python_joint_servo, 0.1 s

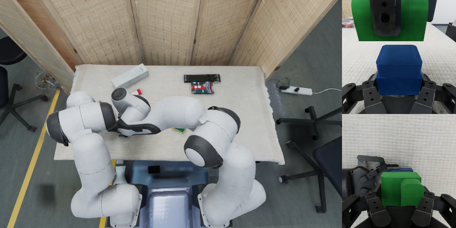R joints 20 30 31 -108 -21 133 14, 419 223 112, 0 0 -100, 4 -100 0, 59. L joints 5 40 22 -128 -69 92 126, 408 235 18, 2 -94 -34, -100 -2 1, 60. Camera 36 4 1104, 40 -1 -92, 0 -100 1
right.servo_j([0.350, 0.530, 0.537, -1.890, -0.363, 2.328, 0.250])
right.gripper.move(0.059)
left.servo_j([0.082, 0.703, 0.381, -2.226, -1.212, 1.600, 2.191])
left.gripper.move(0.060)

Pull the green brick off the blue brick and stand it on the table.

right.servo_j([0.345, 0.529, 0.539, -1.894, -0.361, 2.323, 0.237])
right.gripper.move(0.020)
left.servo_j([0.083, 0.702, 0.377, -2.223, -1.234, 1.609, 2.194])
left.gripper.move(0.026)
